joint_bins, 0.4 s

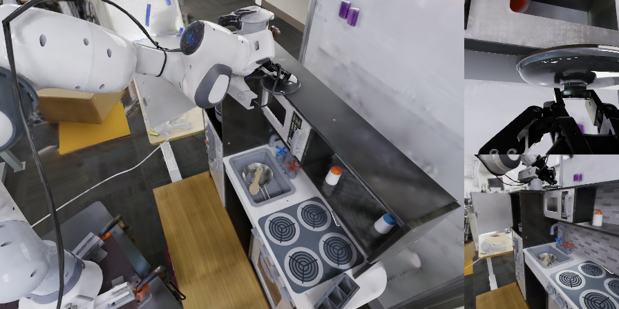R joints 4 12 -11 -111 0 180 3, 778 -94 405, 84 -13 -53, 15 99 0, 31. Camera 189 -473 816, 46 47 -75, 71 -70 0

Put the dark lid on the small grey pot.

128 124 128 132 128 120 128 0
